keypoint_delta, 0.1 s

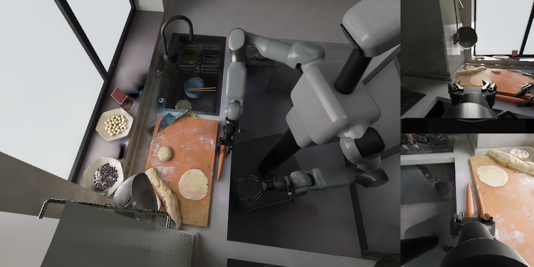R 138 1254 447, -13 85 -51, -97 0 23, 49. L 197 1102 207, -96 28 -9, -9 0 100, 89. Camera 1468, 0 90 43, 100 0 0

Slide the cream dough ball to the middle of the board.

R500490500505501499496501502
